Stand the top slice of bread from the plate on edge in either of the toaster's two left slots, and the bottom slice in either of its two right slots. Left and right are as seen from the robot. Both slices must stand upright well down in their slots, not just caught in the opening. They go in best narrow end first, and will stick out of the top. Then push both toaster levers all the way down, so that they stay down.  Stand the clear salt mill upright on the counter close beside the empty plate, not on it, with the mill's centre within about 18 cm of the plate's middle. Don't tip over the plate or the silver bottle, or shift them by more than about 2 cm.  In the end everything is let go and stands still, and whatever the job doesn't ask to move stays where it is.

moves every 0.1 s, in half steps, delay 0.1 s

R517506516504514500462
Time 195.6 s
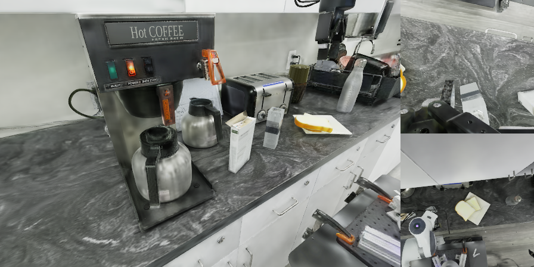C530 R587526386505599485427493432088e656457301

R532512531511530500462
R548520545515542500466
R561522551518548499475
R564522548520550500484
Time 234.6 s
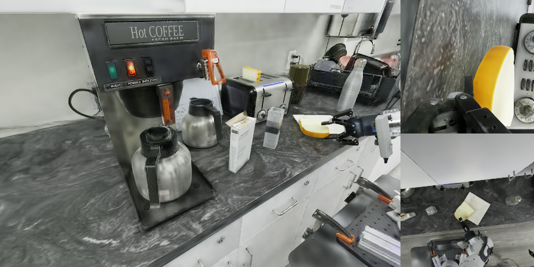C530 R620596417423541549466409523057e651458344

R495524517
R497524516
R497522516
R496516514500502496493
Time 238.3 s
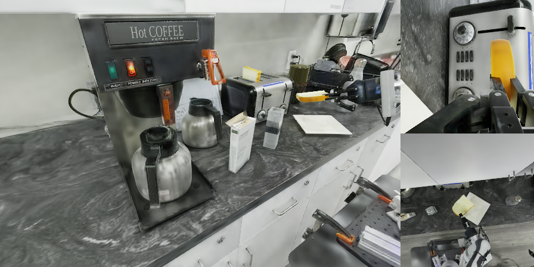C530 R616562426421533552484407534011e643455313

R486378557483518554490
R485380559481518553490
R483392564479520552490
R478400569478520551490
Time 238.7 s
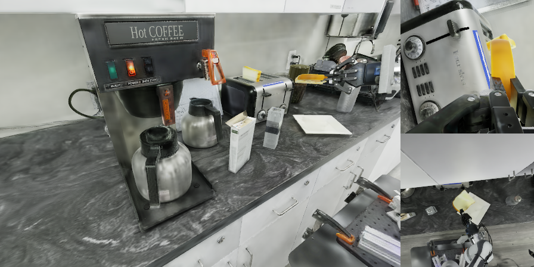C530 R614545434420519556510411544011e643455309

R475414576477520549490
R472428584475520548490
R470448594471520542490
R466466603468520538490
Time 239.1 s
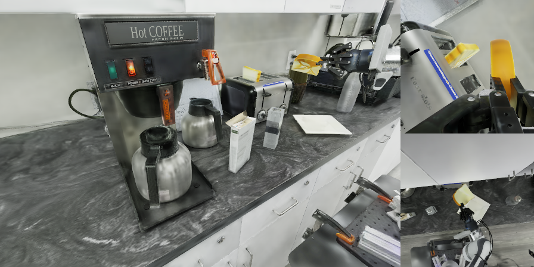C530 R610532442422507563535422552011e644455308

R473484586475516528490
R471496592474516526490
R471504601471516527490
R474506594474514524490
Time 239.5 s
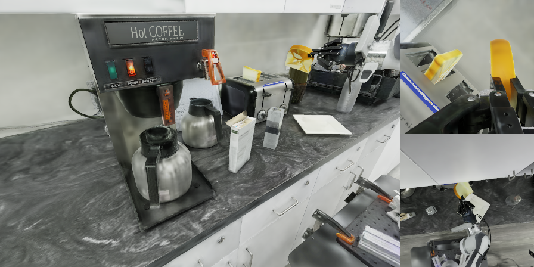C530 R606527452427504568550436558011e644455312

R469508600474516526490
R466510607470518528490
R469510596474516524490
R465510600472514525490
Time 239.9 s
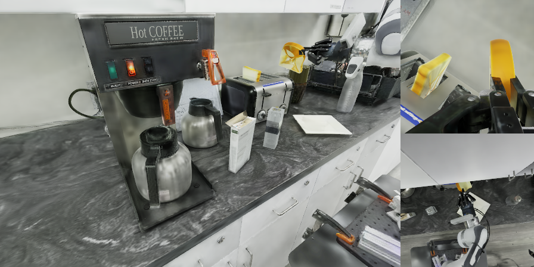C530 R601526462431504573562451561011e643454319

R466510607471516527490
R471510596474516524490
R469512596474516524490
R471516590475514522490
